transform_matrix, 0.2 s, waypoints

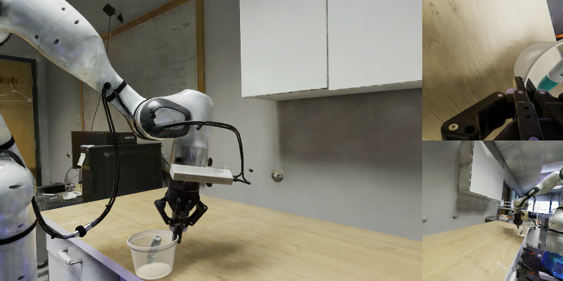R 305 -178 72, -17 7 -98, -89 42 18, 6. Camera -121 -703 327, 72 69 -4, 69 -72 -2
matrix: -0.423 -0.891 -0.166 0.305 -0.906 0.418 0.066 -0.178 0.010 0.179 -0.984 0.072; gripper: 0.006

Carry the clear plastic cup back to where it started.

matrix: -0.433 -0.885 -0.173 0.307 -0.901 0.426 0.080 -0.181 0.002 0.190 -0.982 0.066; gripper: 0.032
